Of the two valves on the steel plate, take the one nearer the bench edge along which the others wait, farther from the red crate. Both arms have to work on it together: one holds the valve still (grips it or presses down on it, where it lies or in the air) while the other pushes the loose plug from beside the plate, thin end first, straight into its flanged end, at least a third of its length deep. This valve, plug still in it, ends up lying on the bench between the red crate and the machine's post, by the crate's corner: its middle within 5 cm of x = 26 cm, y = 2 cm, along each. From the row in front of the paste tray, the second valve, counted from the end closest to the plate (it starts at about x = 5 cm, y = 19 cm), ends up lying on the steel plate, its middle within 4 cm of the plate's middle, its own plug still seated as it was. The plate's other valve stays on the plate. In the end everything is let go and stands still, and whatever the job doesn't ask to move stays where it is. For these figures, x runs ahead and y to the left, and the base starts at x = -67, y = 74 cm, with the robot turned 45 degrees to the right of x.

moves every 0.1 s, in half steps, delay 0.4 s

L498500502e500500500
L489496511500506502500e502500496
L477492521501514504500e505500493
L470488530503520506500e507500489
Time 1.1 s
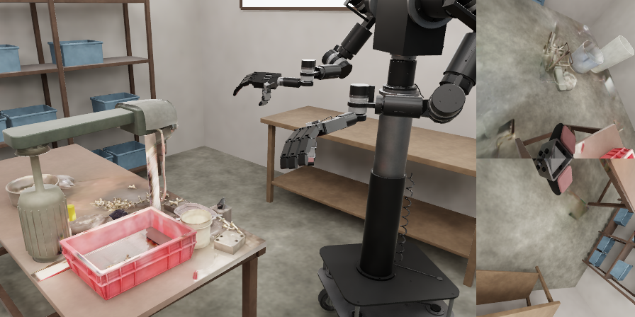C520 R528627831426562474471505596117e647583846 L565628584422563504501495600122e679583605 E500550

L462484542503524508500e510500487
L459482553503530508500e508500485
L459482567503536508500e512500481
L464480580505540509500e512500481
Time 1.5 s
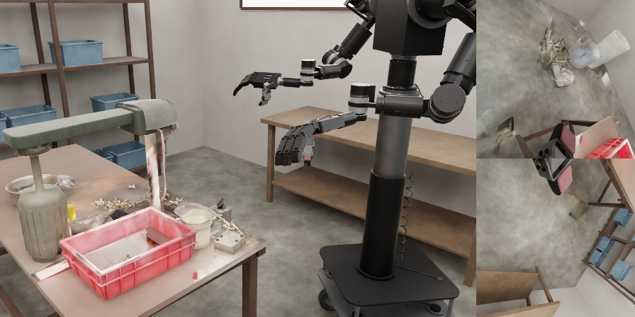C520 R528627831426562474471505596117e647583846 L562627587422562509506494600122e680583605 E500550

L472478593505544509500e515498478
L481480602505546507500e515498478
L493482614505548505500e515498478
L511484622506552503500e515496474
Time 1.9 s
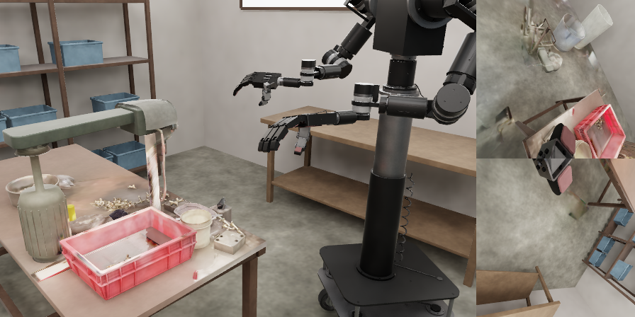C520 R528627831426562474471505596117e647583846 L552623602423555533534492594122e682583601 E500550

L528490627506554501500e518496472
L548494627506556499500e517496474
L569500626505556495500e520496472
L586504618503556492500e518494472
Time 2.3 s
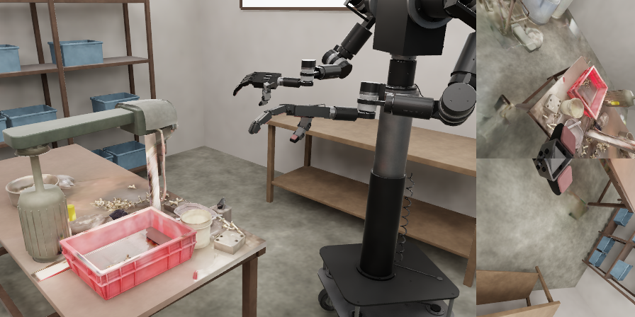C520 R528627831426562474471505596117e647583846 L549618627439549562567490574122e685583596 E500550

L603508612503556490500e517494474
L617514598502554488500e517494474
L629516583498554488500e523496481
L636520570498552484500e519494478
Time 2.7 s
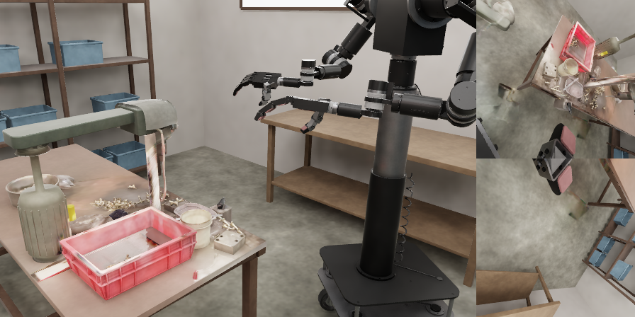C520 R528627831426562474471505596117e647583846 L561617656474546585592485537122e689582590 E500550

L638522554496548483500e517492478
L639520536496544483500e517492478
L636520523494542483500e517492478
L627518512494538485500e512492481
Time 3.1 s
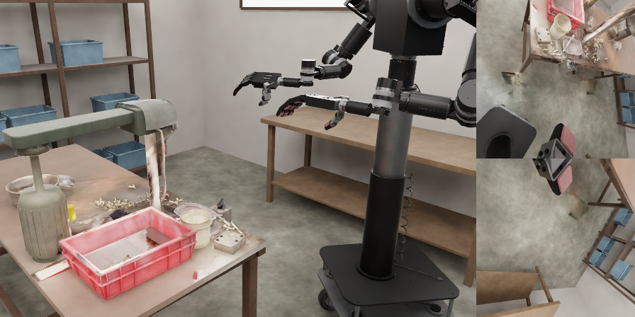C520 R528627831426562474471505596117e647583846 L589620678517546587597475495122e693580584 E500550

L615516503494534485500e512494483
L601512495494530485500e510494487
L586510491493524489500e509494489
L568508490495518491500e507496491
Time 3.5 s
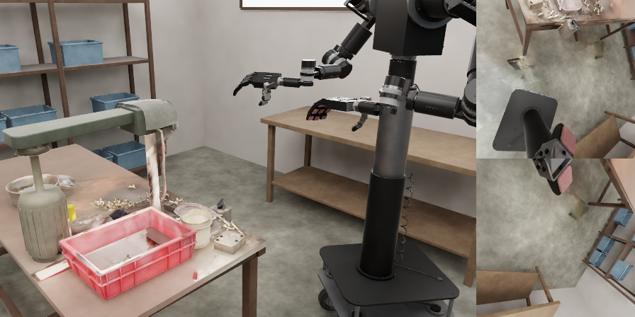C520 R528627831426562474471505596117e647583846 L620625685551544574585462464122e697579580 E500550

L547506492497514494500e505498495
L527502495499508496500e502498498
L508500499e500500498
hold
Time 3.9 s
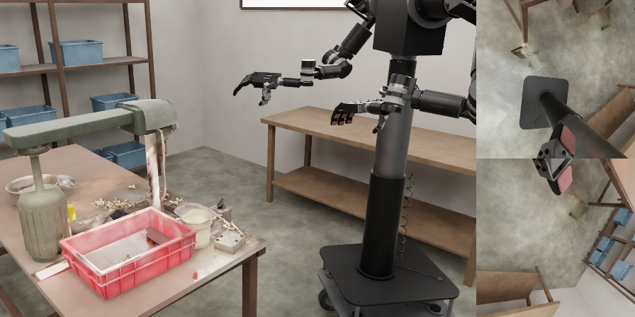C520 R528627831426562474471505596117e647583846 L639627684569541560572452450122e699577577 E500550

hold
hold
hold
R498500498e500500500
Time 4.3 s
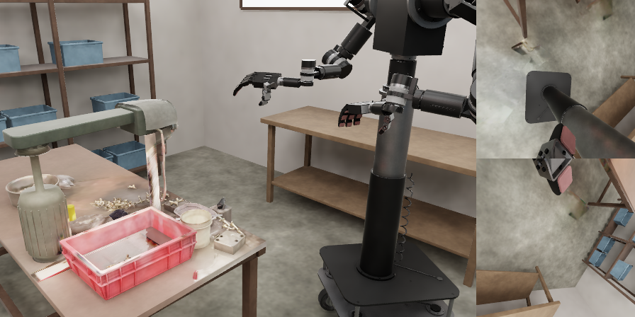C520 R528627831426562474471505596117e647583846 L646628683574540555567449446122e700577576 E500550

R493502495500496500500e498500502
R485502488502492500500e498498504
R480502483502488498500e494498503
R474504479502484498500e493498507
R471506476504482501500e489496509
R468508470504478499500e487496508
R466508465504474497500e487496508
R467510461504472499500e487494510
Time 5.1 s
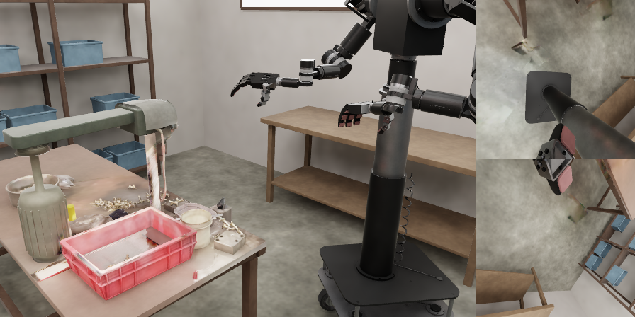C520 R525627828428562469464504593117e646583847 L646628683574540555567449446122e700577576 E500550

R469514458504470497500e482494512
R471516456507468495500e482492512
R474516454504468497500e480492512
R480520451505466495500e480492514
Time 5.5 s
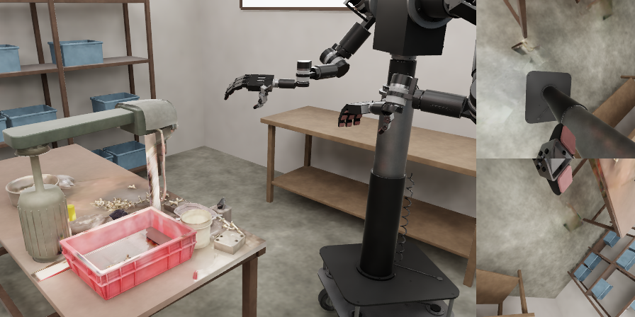C520 R518629820436564458447502585117e643582848 L646628683574540555567449446122e700577576 E500550

R486522452505464493500e480490514
R494524453503462492500e480490516
R502526456503462492500e480490516
R507526459503462492500e480488516
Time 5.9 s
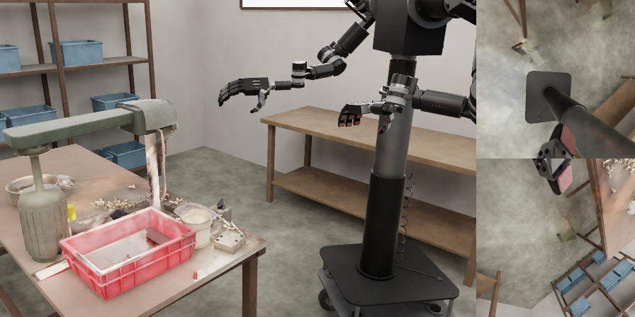C520 R512633809451568446427501568117e639580851 L646628683574540555567449446122e700577576 E500550

R515526462503462490500e478488515
R524526469505462491500e478486517
R529524476505460491500e482488516
R537520477498462488500e477484521
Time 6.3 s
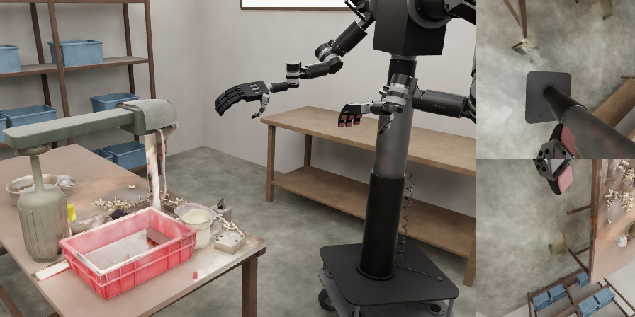C520 R512639798473572436410505543117e635578854 L646628683574540555567449446122e700577576 E500550

R542518485502464488500e480486518
R547518492502464488500e482486516
R553514499500464488500e480486516
R556508505500466486500e482486516
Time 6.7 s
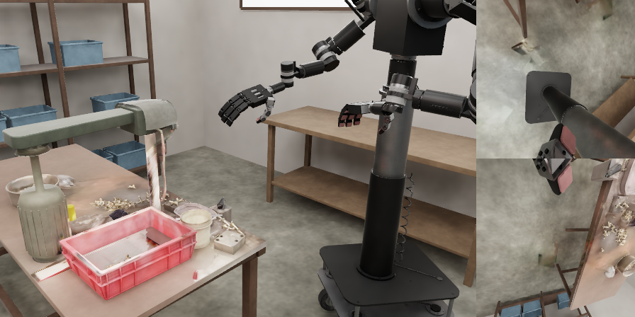C520 R518644790501575433402513513117e630575858 L646628683574540555567449446122e700577576 E500550

R557506509500466488500e482486514
R557502513500470488500e484486514
R558498518500472488500e486486514
R557496523498472488500e484486512
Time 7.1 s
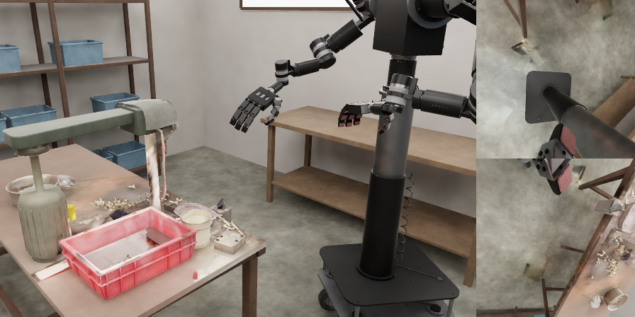C520 R530648788527573437404522484117e626572861 L646628683574540555567449446122e700577576 E500550

R555494525498474488500e485486510
R551490527497476490500e487488510
R547488526497478492500e489488509
R543488526499480492500e489490509
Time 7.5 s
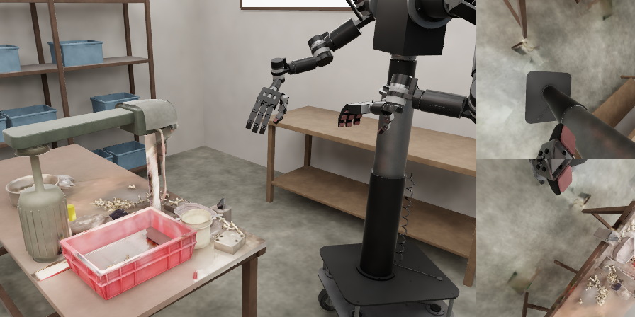C520 R544648791549569446413531461117e623569865 L646628683574540555567449446122e700577576 E500550

R539488525499482492500e489490507
R533488524497484494500e491492505
R527490522499488494500e493492505
R520492517499492496500e495494505
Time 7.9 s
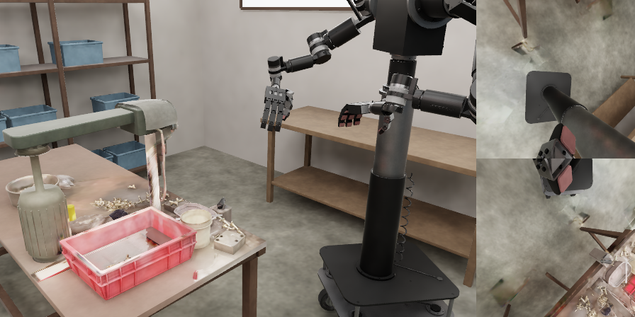C520 R556646796564563456425537445117e620567867 L646628683574540555567449446122e700577576 E500550

R515494512498492498500e496496501
R507496507e496498499
Re500500502
hold
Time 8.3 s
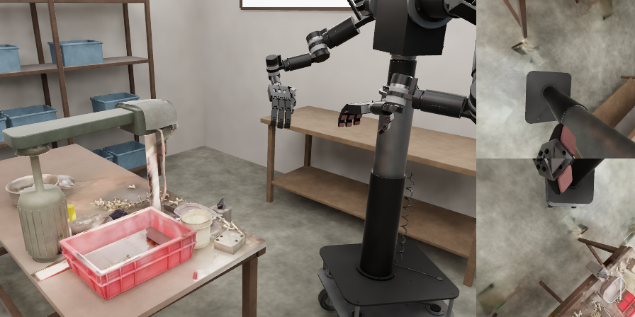C520 R564643801571559462434540437117e619565868 L646628683574540555567449446122e700577576 E500550

hold
hold
hold
R500514500 L500510500500500500495
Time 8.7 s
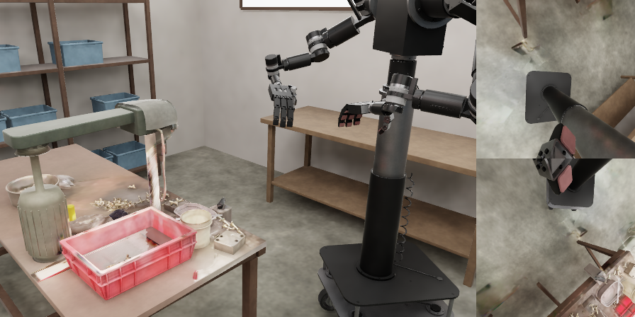C520 R565643803573558464436540434117e618565868 L646628683574540555567449446122e700577576 E500550

R500524500 L500520500498500500495
R500526498 L502522500
R500526498 L502524500
R500518498 L500516500
R500518498 L500516500
R500524498 L500522500
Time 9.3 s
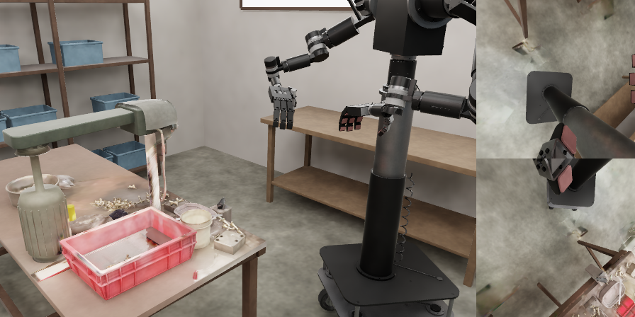C520 R565646803573558464436540435117e617564866 L646631683574540554567449446117e700577576 E500550

R500526498e455478424 L502522500
R500526498e467496445 L502522500
R500522488 L502522502
R500532500 L500526500
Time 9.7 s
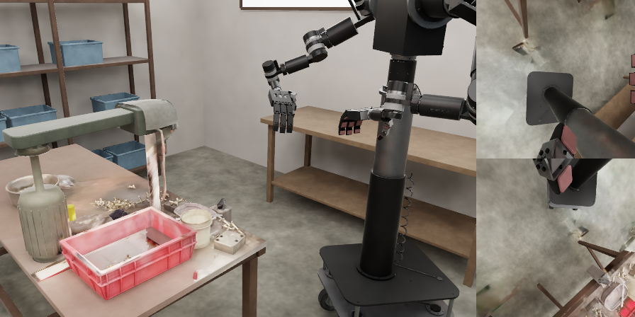C520 R565651803573559464436540435117e613564859 L646635683574540554567449447117e700578578 E500550

R500530500 L500526500
R500520500 L500520500
R500522500 L500520500
R498526500 L500522500
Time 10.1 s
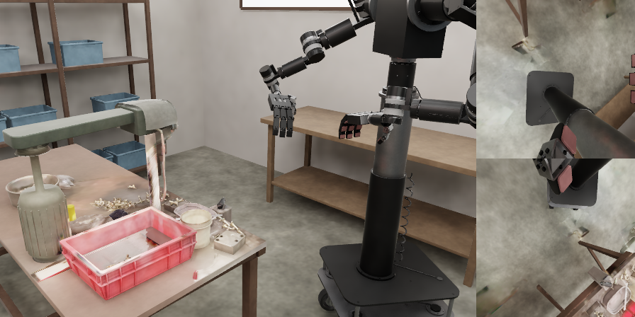C520 R565657802573558464436540434117e608564851 L647640683574540554567449446117e700582578 E500550

R500532500 L498526500
R500530500 L500526500
R500530500 L500526500
R500530498 L500526500
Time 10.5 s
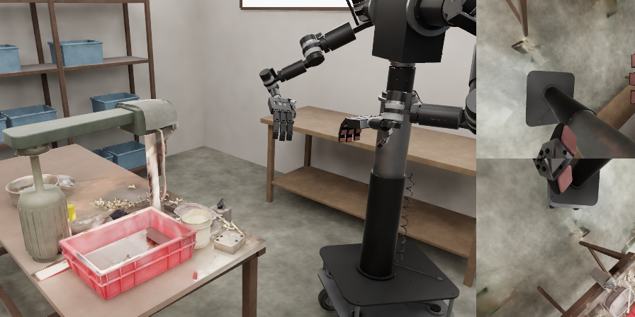C520 R565662802573558464436540435117e608569851 L647644683574540554567449446117e700586578 E500550

R500530498 L500526500
R500522500 L500518500
R500522500 L498518500
R500526500 L500522500
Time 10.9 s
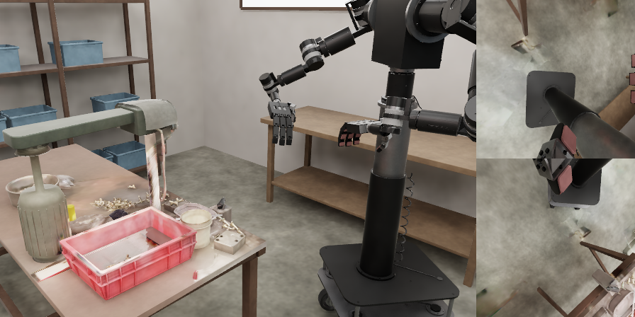C520 R565668802573558464436540435117e608575851 L647649683574540554567449446117e700592578 E500550

R500530500 L500526500
R500530500 L500526500
R500530500 L500526500
R500530500 L500526498
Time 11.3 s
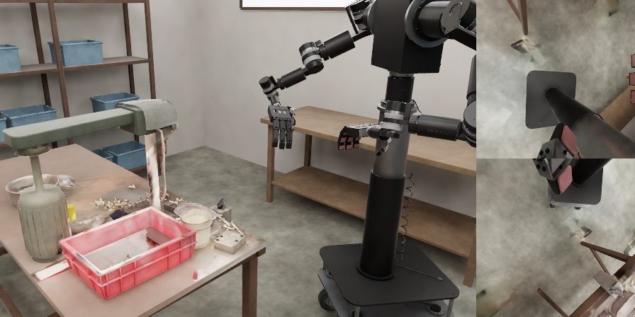C520 R565673802573558464436540435117e608579850 L647653683574540554567449446117e700597578 E500550

R500530500 L500526498
R500522500 L498518500
R500522500 L498518500
R500526500 L500522500
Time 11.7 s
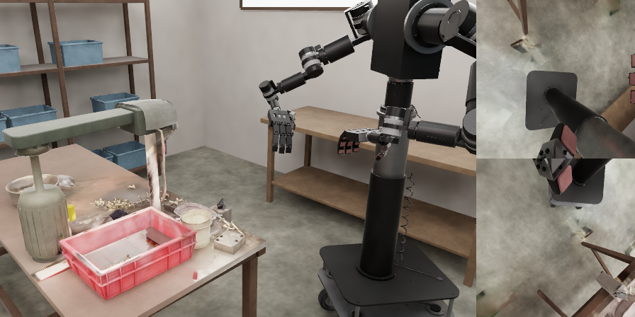C520 R565679802573558464436540435117e608585850 L647658683574540554567449446117e700603577 E500550

R498532500 L500528500
R498530500 L500526500
R500530500 L500526500
R500530500 L500526500
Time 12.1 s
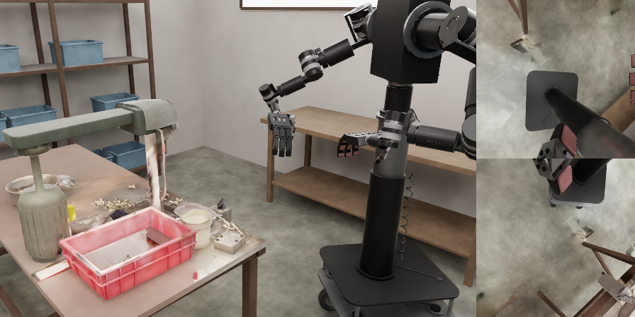C520 R565683802573558464436540435117e608590850 L647662683574540554567449446117e700607577 E500550

R500530500 L500526500
R500522500 L498518500
R500522500 L498518500
R500526500 L500522500
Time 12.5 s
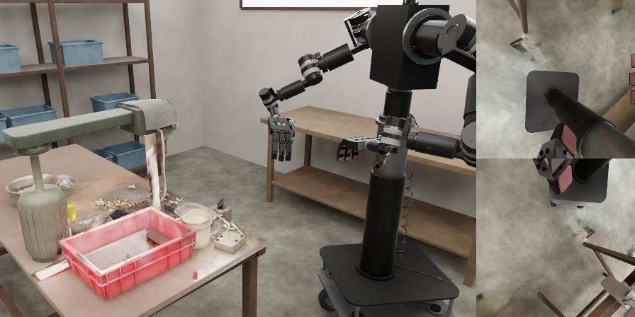C520 R565689802573558464436540435117e607596850 L647667683574540554567449446117e700613577 E500550

R500532500 L500528500
R500530500 L500526500
R500530500 L500526500
R500530500 L500526500
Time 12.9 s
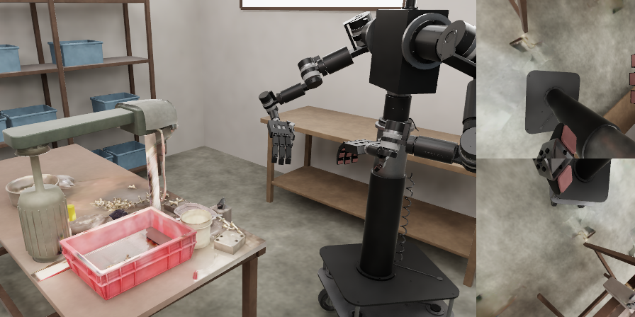C520 R565694802573558464436540435117e607601850 L647672683574540554567449446117e700618576 E500550

R500530500 L500526500
R500522500 L500518500
R500522500 L498518500
R500526500 L500522500
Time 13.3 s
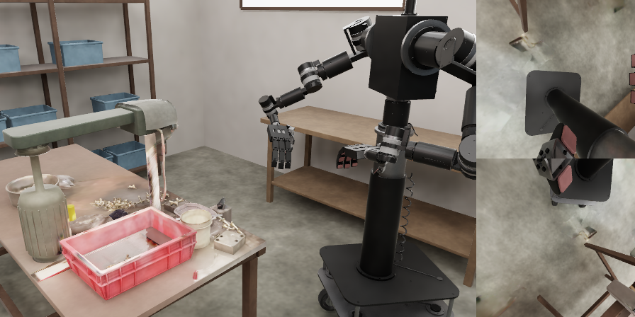C520 R565700802573558464436540434117e607607850 L647677683574540554567449446117e700624576 E500550

R500532500 L500528500
R500530500 L500526500
R500530500 L500526500
R500530500 L500526500
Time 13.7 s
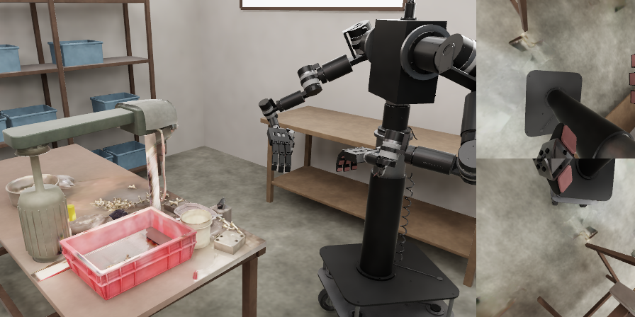C520 R565705802573558464436540435117e607612850 L647681683574540554567449446117e700629576 E500550

R500530500 L498526500
R500522500 L498518500
R500522500 L500518500
R500526500 L500522500
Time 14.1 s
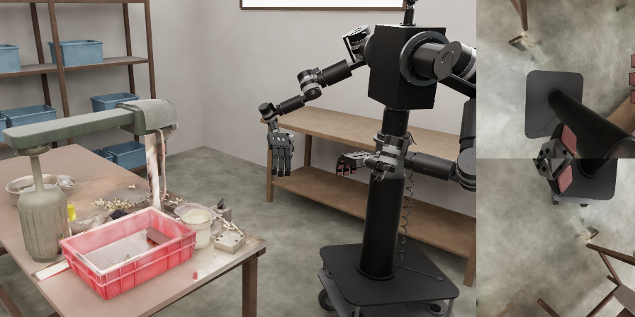C520 R565711802573558464436540434117e607618850 L647686683574540554567449446117e700634576 E500550

R498530500 L500526498
R500528500 L500524500
R500526500 L500522500
R500522500 L500520500
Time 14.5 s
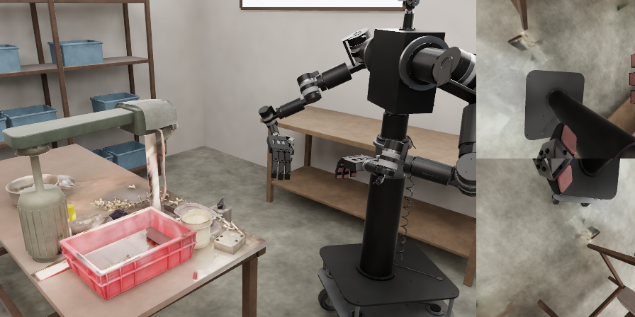C520 R565716802573558464436540435117e607623850 L647690683574540554567449446117e700639576 E500550

R500522500 L498518500
R500520502e499524508 L500514500
R498518502 L500518500
R502512502 L500510500
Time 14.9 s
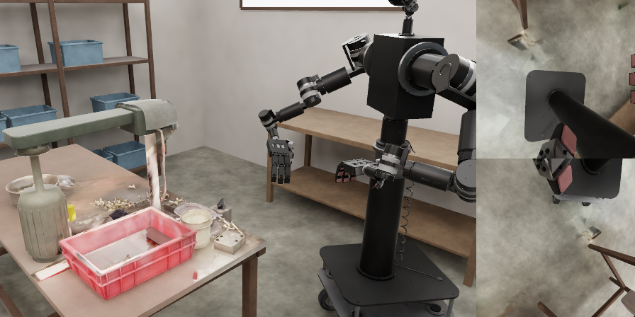C520 R565721802573558464436540435117e607628850 L647695683574540554567449447117e700644575 E500550

R500514500 L500512500
R500512500 L500510500
R500512500 L500510500
R498514500 L500512500
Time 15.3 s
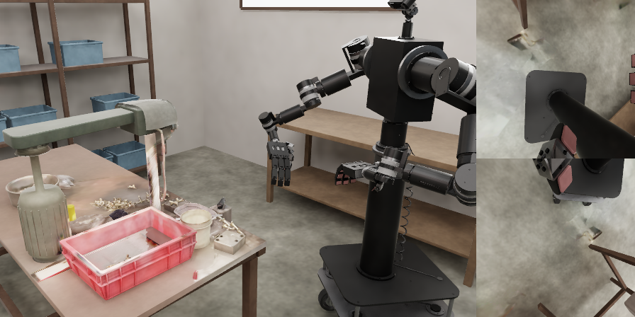C520 R565725802573558464436540435117e608632851 L647697683574540554567449446117e700648575 E500550

R500510500 L500508500
R500510500 L498508500
R500508500 L500506500
R500508502 L500506500
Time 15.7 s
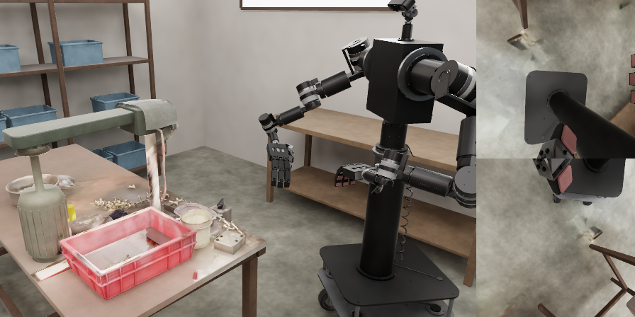C520 R565727802573558464436540435117e608634851 L647699683574540554567449446117e700650575 E500550

R500508502 L500506500
R500508500 L500508500
R500506500 L500504500
R500506500 L500504500
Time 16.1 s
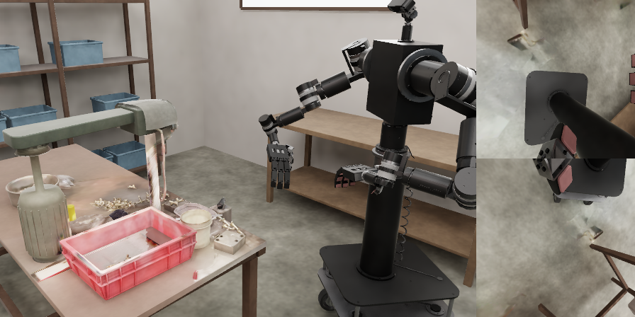C520 R565729802573558464436540435117e608635851 L647701683574540554567449447117e700651575 E500550

R500506500 L500506500
R500506500e501508508 L500506500
R500508500 L500506500
R500506502 L500504500
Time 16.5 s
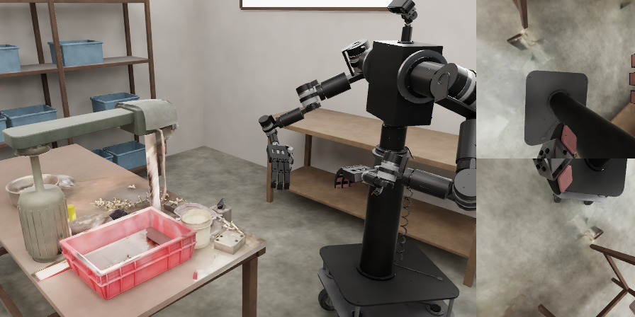C520 R565730802573559464436540435117e608636851 L647702683574540554567449447117e700652575 E500550

R500506500 L500504500
R500506500 L500504500
R500506500 L500506500
R498506500 L500506500
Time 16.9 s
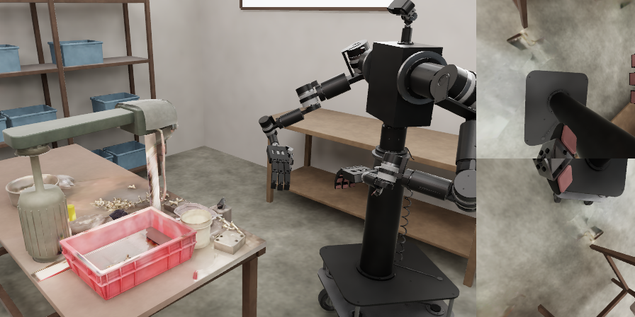C520 R565731802573558464436540435117e608638852 L647703683574540554567449447117e700653575 E500550

hold
hold
hold
hold
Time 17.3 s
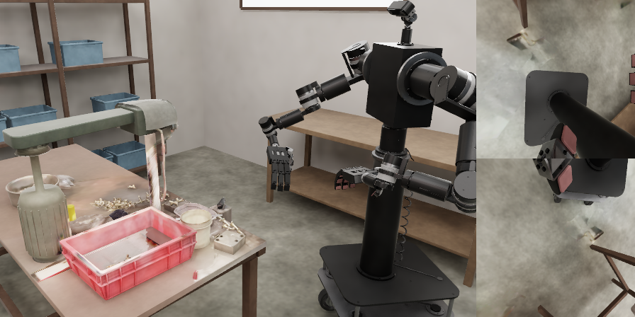C520 R565732802573558464436540435117e608638851 L647703683574540554567449446117e700654575 E500550

R502502498e502502502
R513508496500500498500e505506505
R527514493501498494500e513512512
R539516491499496492500e520516517
R550520488499496492500e527520522
R559520483499496490500e536524533
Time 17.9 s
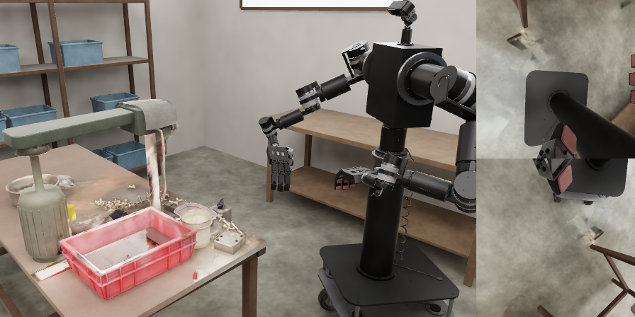C520 R565732802573558464436540434117e608639852 L647703683574540554567449447117e700654575 E500550

R565518484499496490500e540526531
R569516483499496492500e546526536
R571512483497498492500e549524541
R573506485499498492500e551522541
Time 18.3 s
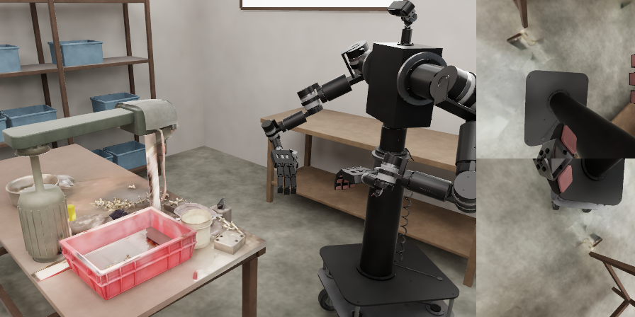C520 R575736799578553466440544433117e613642856 L647703683574540554567449447117e700654575 E500550

R570500487501496494500e555520543
R568494489e557518544
R564488490e561516546
R559482494e561510544
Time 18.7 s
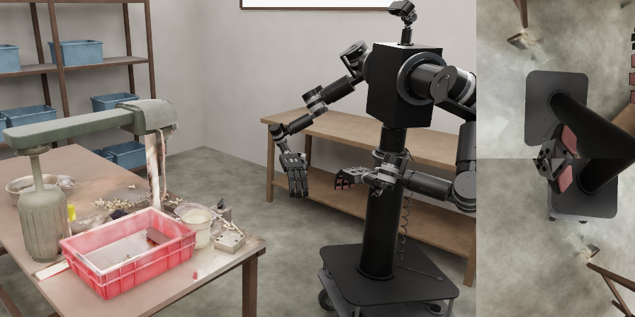C520 R590738795582547468445548431117e623647864 L647703683574540554567449447117e700654575 E500550

R555476495e561506544
R551470498501502504500e563502546
R546464500501504506500e564498549
R542460501501502506500e559496544
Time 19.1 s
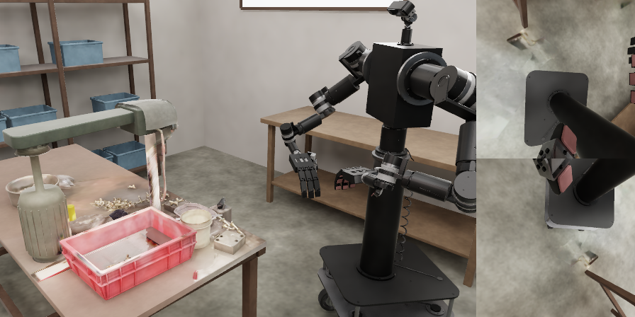C520 R604736792583546469447549430117e636651874 L647703683574540554567449447117e700654575 E500550

R536458503501502508500e555492539
R532456502499504510500e553490539
R532456502501504508500e548488536
R528458504501502508500e542488532
